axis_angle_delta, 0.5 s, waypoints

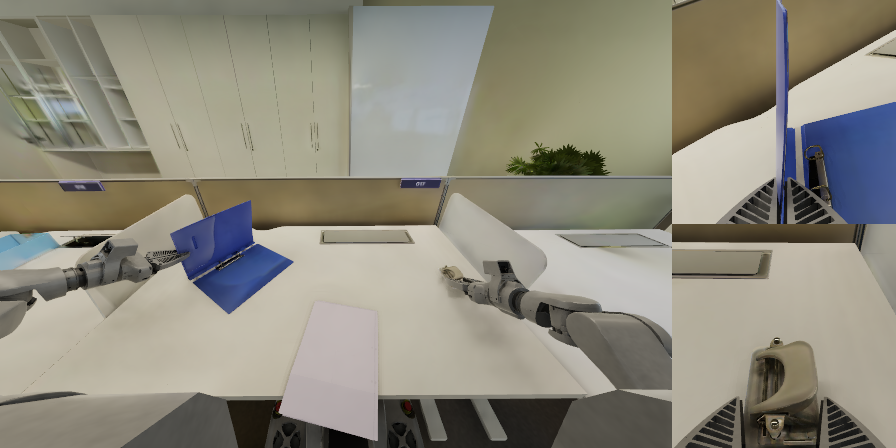R 373 -423 51, 82 2 -58, 2 -100 0, 54. L 428 589 136, 85 -37 -38, -50 -81 -31, 3. Base. Camera -122 26 582, 87 0 -50, 0 -100 0

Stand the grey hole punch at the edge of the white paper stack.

right position: -1.8 2.8 0.8; rotation: -0.24 -0.74 -0.62 1.3; gripper: 4.8
left position: -0.6 -1.8 2.1; rotation: -0.09 -0.47 0.88 3.4; gripper: 0.0
base: 0.0 0.0 0.0
